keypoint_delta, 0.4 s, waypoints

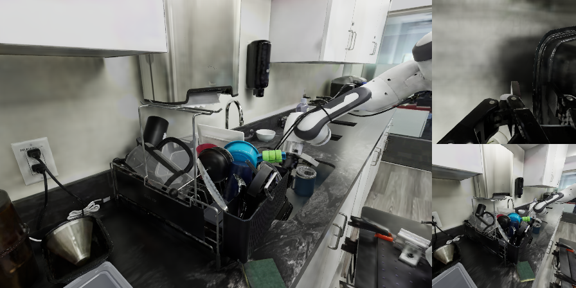R 264 490 736, -25 87 -42, -60 -48 -64, 35. Camera 570, 0 34 94, 100 1 0

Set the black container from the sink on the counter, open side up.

R510502511427439427455408457
